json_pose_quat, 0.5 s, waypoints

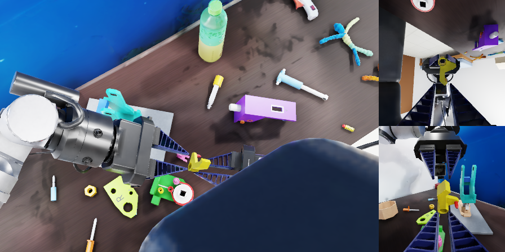R 239 -80 146, 62 78 7, 78 -62 1, 17. L 259 -53 207, -50 -63 -60, 79 -61 -1, 27. Camera 136 6 878, 25 -15 -96, -52 -85 0
{"right": {"position": [0.239, -0.080, 0.146], "rotation": [0.315, -0.612, -0.299, -0.661], "gripper": 0.017}, "left": {"position": [0.259, -0.053, 0.207], "rotation": [0.192, 0.802, 0.396, -0.404], "gripper": 0.027}}

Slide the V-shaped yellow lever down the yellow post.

{"right": {"position": [0.238, -0.079, 0.146], "rotation": [0.316, -0.612, -0.301, -0.660], "gripper": 0.000}, "left": {"position": [0.242, -0.074, 0.189], "rotation": [0.197, 0.799, 0.399, -0.404]}}
